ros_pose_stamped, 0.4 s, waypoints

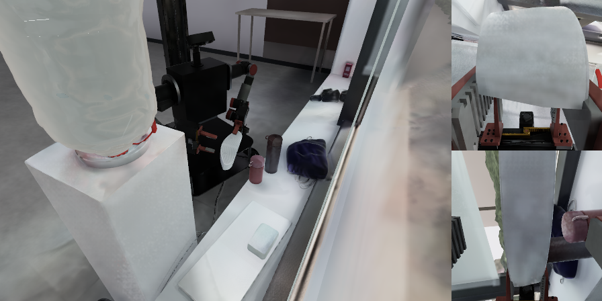R 434 -236 638, 81 56 -15, -14 -6 -99, 70. L 439 -117 628, 58 -82 -4, 14 6 99, 36. Camera 1113 -736 1239, -61 51 -60, 64 76 0
right_pose: {position: {x: 0.4340, y: -0.2365, z: 0.6379}, orientation: {x: -0.666, y: 0.361, z: -0.294, w: 0.582}}
right_gripper: {position: 0.0700}
left_pose: {position: {x: 0.4389, y: -0.1167, z: 0.6283}, orientation: {x: 0.668, y: 0.268, z: 0.159, w: 0.676}}
left_gripper: {position: 0.0358}

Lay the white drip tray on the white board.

right_pose: {position: {x: 0.4338, y: -0.2360, z: 0.6379}, orientation: {x: -0.667, y: 0.359, z: -0.293, w: 0.583}}
left_pose: {position: {x: 0.4388, y: -0.1170, z: 0.6273}, orientation: {x: 0.717, y: 0.068, z: 0.347, w: 0.601}}
left_gripper: {position: 0.0153}
